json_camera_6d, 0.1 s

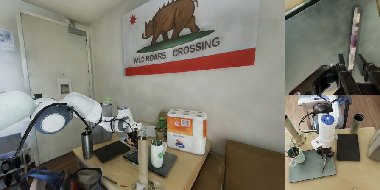R -39 416 904, 29 93 24, -47 -8 88, 28. Camera 568, -2 -99 -11
{"arm": {"position": [-0.039, 0.416, 0.904], "rotation": [-0.838, 0.361, -0.410, -0.466, -0.081, 0.881], "gripper": 0.028}}

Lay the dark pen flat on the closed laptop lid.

{"arm": {"position": [-0.063, 0.409, 0.863], "rotation": [-0.900, 0.323, -0.292, -0.332, -0.072, 0.941], "gripper": 0.028}}
